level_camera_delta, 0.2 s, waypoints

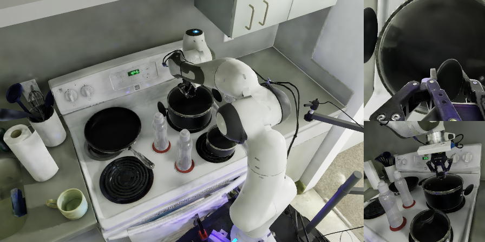R 39 992 1011, -2 100 2, -80 0 -60, 36. Camera 1147, 0 76 65, 100 0 0

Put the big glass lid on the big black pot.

R499500498502500501464
